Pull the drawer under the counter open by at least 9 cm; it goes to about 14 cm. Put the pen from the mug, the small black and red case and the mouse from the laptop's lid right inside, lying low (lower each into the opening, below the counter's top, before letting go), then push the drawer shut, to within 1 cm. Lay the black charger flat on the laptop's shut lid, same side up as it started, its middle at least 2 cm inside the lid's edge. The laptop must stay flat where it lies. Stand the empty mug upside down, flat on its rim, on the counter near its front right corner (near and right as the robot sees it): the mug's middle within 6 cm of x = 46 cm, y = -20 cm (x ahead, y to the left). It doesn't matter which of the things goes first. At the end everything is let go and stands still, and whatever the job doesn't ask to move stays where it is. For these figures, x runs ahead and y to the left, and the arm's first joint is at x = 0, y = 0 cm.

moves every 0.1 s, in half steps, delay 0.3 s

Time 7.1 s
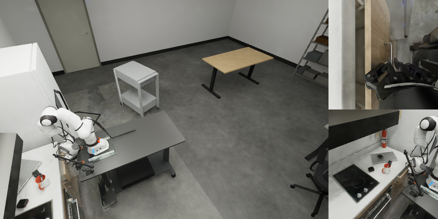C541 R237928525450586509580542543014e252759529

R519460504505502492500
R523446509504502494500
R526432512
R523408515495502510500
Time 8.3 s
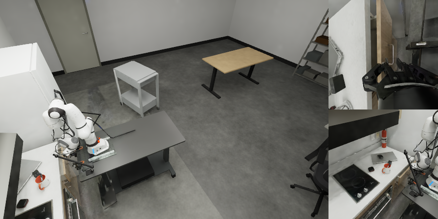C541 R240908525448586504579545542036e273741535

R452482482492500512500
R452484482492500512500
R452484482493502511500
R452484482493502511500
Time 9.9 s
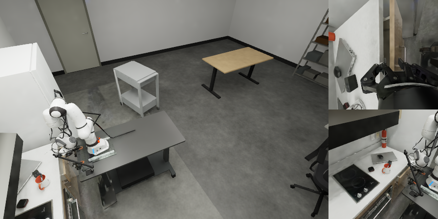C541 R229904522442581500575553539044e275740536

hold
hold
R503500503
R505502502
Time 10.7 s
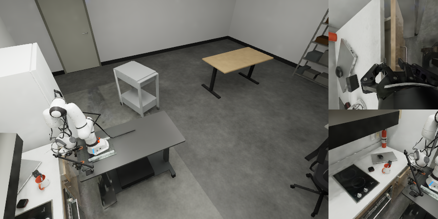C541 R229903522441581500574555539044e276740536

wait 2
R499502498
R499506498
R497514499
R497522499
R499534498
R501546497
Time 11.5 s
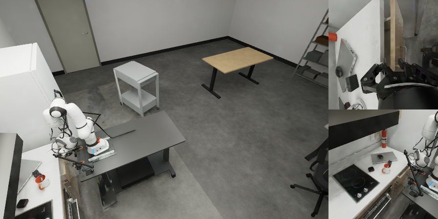C541 R229904522440580500574555539044e275740536

R503552497
R502554495502500493500
R503550490503500490500
R502546489504500488500
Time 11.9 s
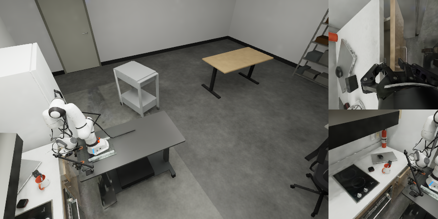C541 R229905522439579500573556539044e273741535

R505540492505500485500
R513534495508500482500
R533526507515500471500
R545518517520498462500
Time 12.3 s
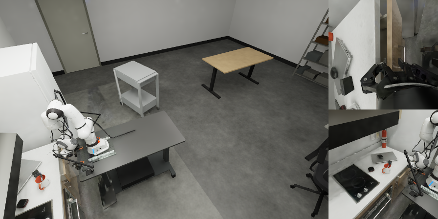C541 R230910522441581500574554539044e268744534

R564514527523498455500
R577512533523498453500
R572512531517500459500e498500505
R566512528514500463500
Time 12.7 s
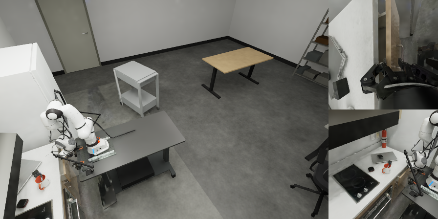C541 R231911522448585504579546542044e267745534

R561512524512500465500
R555508522511500468500
R549508518509498473500
R542506514508498476500
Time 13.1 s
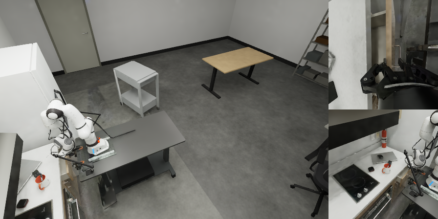C541 R238911526461592511584530545044e269743535

R541504512506498481500
R541502512506500481500
R541502512504500483500
R538500511503500484500
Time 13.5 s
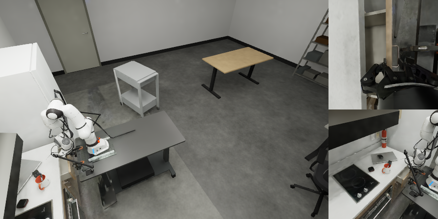C541 R242912528470594516587520546044e269743535

R533500509501500487500
R530500506502500489500
R525500503500500489500
R522500502501498491500
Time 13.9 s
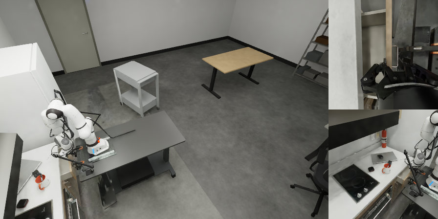C541 R244912529473595517587516546044e269743535

R520502501501498491500
R520502501501498491500
R520502501499500492500
R517502500500500494500
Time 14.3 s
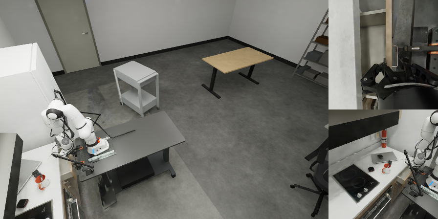C541 R245912530474595518587515546044e269743535

R512502498
R507500495
R505500496
R505500496
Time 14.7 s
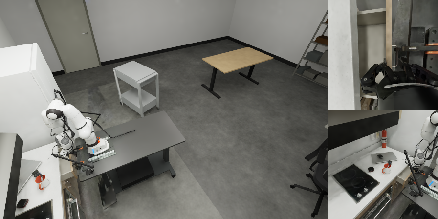C541 R247912530477596518588512546044e269743535

R505500496
R505500496
R505500496
R505500496
R503500497
R503500497
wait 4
R499500498
R496498495
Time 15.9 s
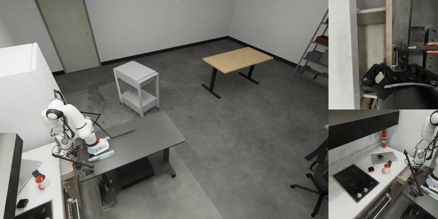C541 R247912530477596518588512546044e270743535

R488496492
R479494489
R473480491
R466466494
R459452499
R455442500501500508500
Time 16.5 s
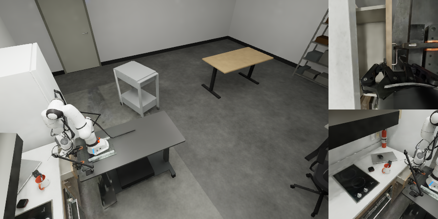C541 R248911528480596517588510546044e270743535

R452440497502498506500
R452440492503498501500
R454442485506498498500
R457444482507498495500
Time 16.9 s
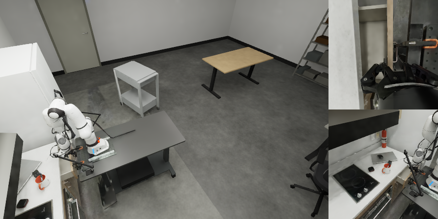C541 R248907526483597517588508546044e275740535

R461446481506498493500
R464446484508498493500
R463450486511500494500
R462450484511502494500
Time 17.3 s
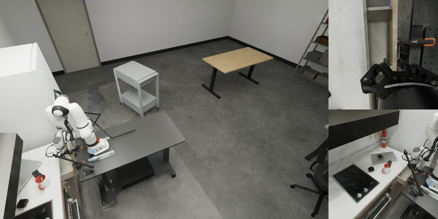C541 R244901521488598516589504545044e284736537

R451454474506512500538
R440458465504520505538
R414460449497538516536
R392464434494554524528
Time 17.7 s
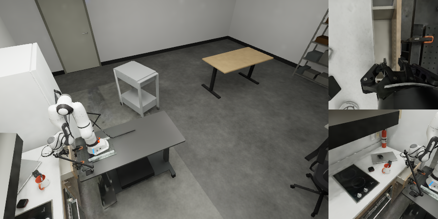C541 R240895516492598516590500544045e291734538

R375468419488568530520
R366472407482576532512
R359480400476580533500
R355486395472580532500
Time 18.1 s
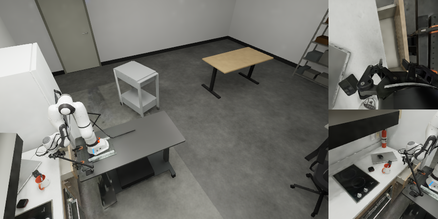C541 R230889507487598512596509526074e293733537

R351490394469580531500
R349492395466580530500
R345492396464580529500
R342492395459580528500
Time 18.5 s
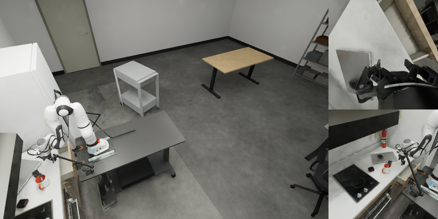C541 R214883493474596505595526485082e289735533

R341490396457578527500
R340490394454578526500
R338490395454576524500e440566403
R337490393452574525500e447572394
